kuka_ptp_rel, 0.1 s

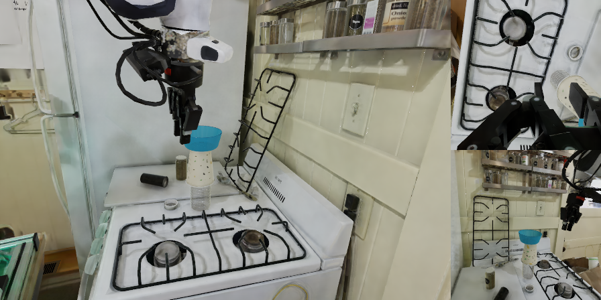R joints 6 -20 -11 -133 9 113 -12, 445 4 315, 2 20 -98, -7 98 20, 34. Camera 286 -534 478, 42 84 -33, 90 -43 4

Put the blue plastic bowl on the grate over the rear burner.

PTP_REL {A1 0.46, A2 1.03, A3 -0.01, A4 0.96, A5 0.42, A6 0.04, A7 0.20}
GRIP(35.1)
